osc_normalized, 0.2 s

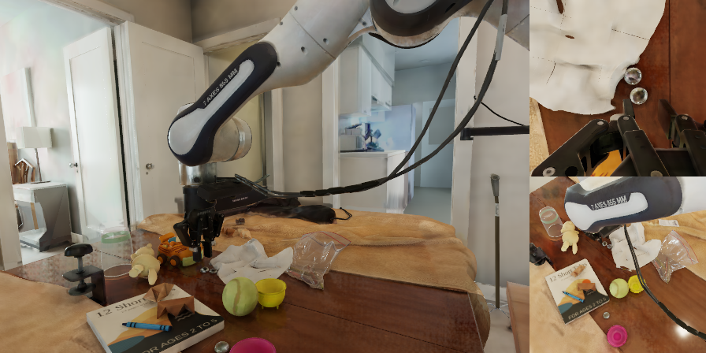R 716 121 43, 0 0 -100, -1 100 0, 30. Camera 200 554 297, 60 -80 -11, -80 -60 -3

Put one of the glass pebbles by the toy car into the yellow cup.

[0.002, 0.001, -0.038, 0.000, 0.000, 0.000, 0.34]
